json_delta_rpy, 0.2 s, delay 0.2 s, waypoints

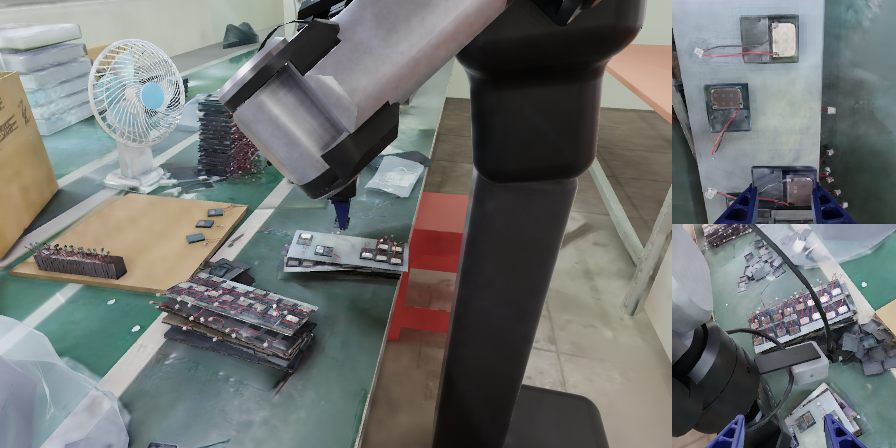R 291 -46 340, 7 85 -53, 88 -30 -37, 41. L 217 39 82, 7 -12 -99, 11 -99 12, 28. Camera 50 712 461, 23 -84 -49, -97 -26 0

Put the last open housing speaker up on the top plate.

{"right": {"position": {"x": 0.9, "y": 0.4, "z": -0.6}, "grip": 0.41}, "left": {"position": {"x": -3.7, "y": -0.5, "z": -34.3}, "rotation": {"roll": 2.1, "pitch": 0.1, "yaw": -0.1}, "grip": 0.22}}
